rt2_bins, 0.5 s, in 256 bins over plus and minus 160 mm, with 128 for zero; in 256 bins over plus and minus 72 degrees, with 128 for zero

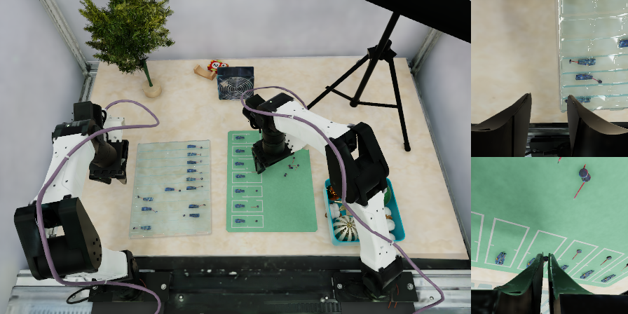R 318 -35 41, -3 -5 -100, -91 -41 5, 5. L 258 352 112, 24 -1 -97, -1 -100 1, 40. Camera -155 16 959, 49 2 -87, 0 -100 -2

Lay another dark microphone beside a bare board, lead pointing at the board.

0 128 128 111 128 128 128 255 128 128 128 128 128 128 139
